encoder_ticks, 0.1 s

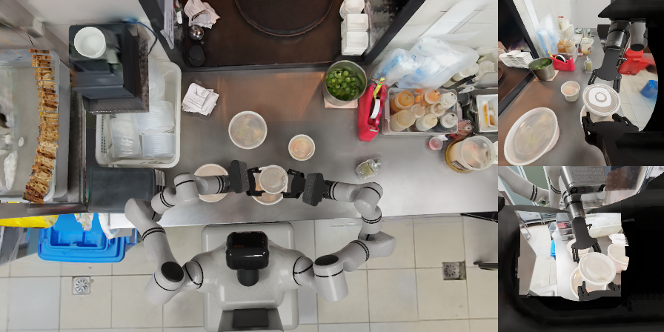R joints 16 89 -66 -116 -86 -104 143, 270 -139 164, 18 67 -72, 97 -26 0, 62. L joints -49 -100 96 112 105 88 -165, 278 -54 165, 6 -69 -72, -100 -9 1, 62. Camera 201 -3 1537, 10 -1 -100, -4 -100 1
2234,3059,1293,723,1064,865,3678,62,1490,914,3143,3320,3245,3053,166,62

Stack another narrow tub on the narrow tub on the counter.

2271,3018,1313,830,1077,853,3618,62,1410,900,3141,3220,3251,3034,189,62
